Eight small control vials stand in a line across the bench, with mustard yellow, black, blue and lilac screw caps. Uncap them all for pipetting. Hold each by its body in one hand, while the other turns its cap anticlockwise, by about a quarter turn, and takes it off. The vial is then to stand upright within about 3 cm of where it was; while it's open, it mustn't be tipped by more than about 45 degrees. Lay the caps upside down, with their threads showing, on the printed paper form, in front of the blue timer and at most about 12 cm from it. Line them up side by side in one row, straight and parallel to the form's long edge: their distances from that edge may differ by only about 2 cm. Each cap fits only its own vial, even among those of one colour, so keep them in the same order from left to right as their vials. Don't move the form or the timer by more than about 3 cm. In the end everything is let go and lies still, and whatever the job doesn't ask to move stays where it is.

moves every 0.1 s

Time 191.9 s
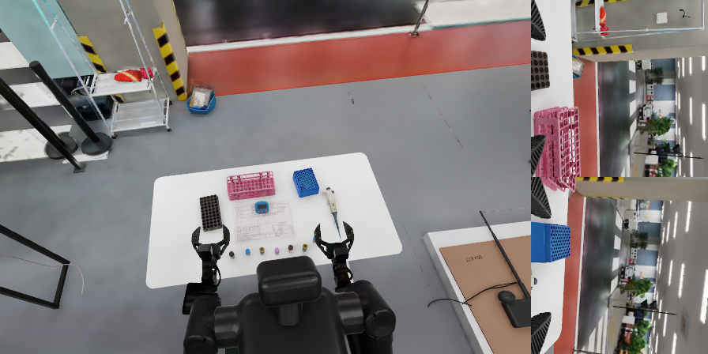C557 R564790387496502600600491504095e580774238 L437795387491514599600501509094e442780235

R491501497500492497460 L500503492499501500460
R483503494500484494460 L500507484499503500460
R479505492501482492460e554490509 L498512476498504500460e479481480
R475506491501482491460e556488513 L497516473498503500460e476478479
R469507489500480491474 L498518474497503501476
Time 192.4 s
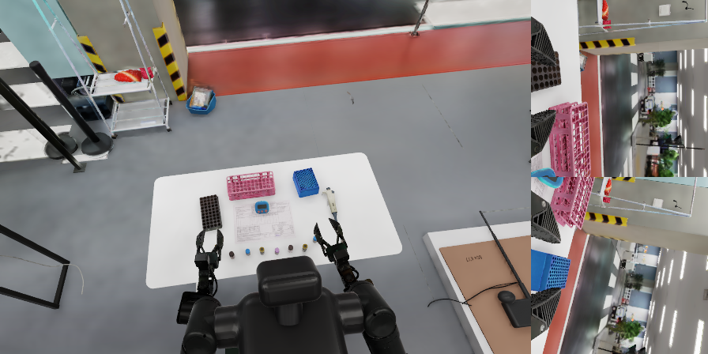C557 R554791384469503595593480531045e597771241 L437799378496515599600501503045e436774228

R470506488500481492483 L499520475497503501486
R471506489500481492493 L498518478498504500495
R471506490500481492500 L498520479497504500500
R472504491501481492500 L497519481497503501500e490487491
R471504490501481492500 L498518482498503501500e490488493
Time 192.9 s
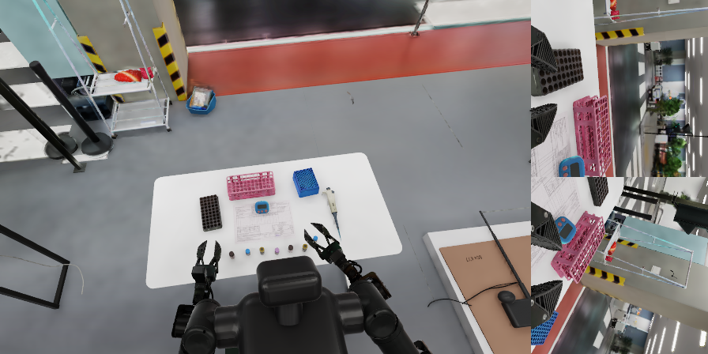C557 R538794378439510579573468560034e610769249 L436808368503519598600502497036e433767222

R471505490501482492500 L499518484498503500500
R470505490501481492500 L500518486497503500500
R470505490501481492500 L499515488498503500500
R471505491501481492500 L499514490498504500500
R472505490501481492500 L498514491498504500500
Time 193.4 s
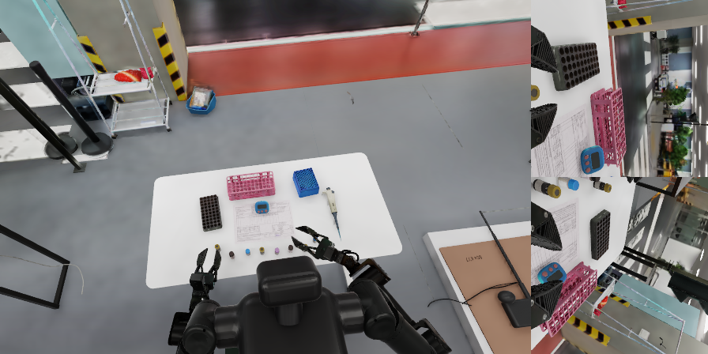C557 R523796372418519554543459580034e618769263 L437815362509522597600501491036e431764221

R474504491501482492500 L498512492498503500500
R477504492501482492500 L499512493498503500500
R479503493501481492500 L500511495498503501500
R483503495501481492500 L499510496498503501500
R485502496501481493500 L500509497498504500500
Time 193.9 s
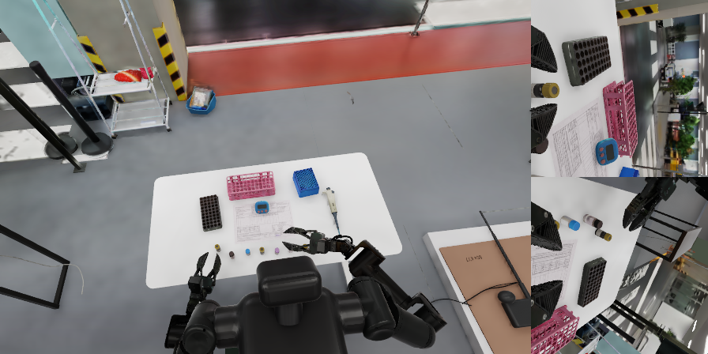C557 R512799368408531524508454588034e621770281 L437821359515526596599501485036e429764221

R491501499522482490500 L499507498499504500500
R497500502544482489500 L499506499499503500500
R501503500551481489500 L499506499498503500500
R502503501551481489500 L500506499498503500500
R502502502551482489500 L499505500499503501500
